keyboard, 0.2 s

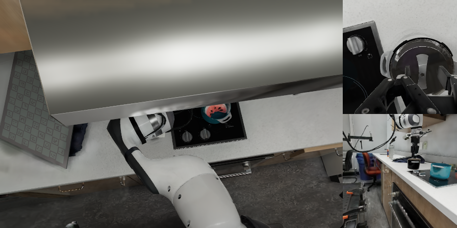R -90 980 295, 1 100 -2, -100 1 7, 48. Camera 1084, 0 95 31, 100 1 0

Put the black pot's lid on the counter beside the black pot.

> x41
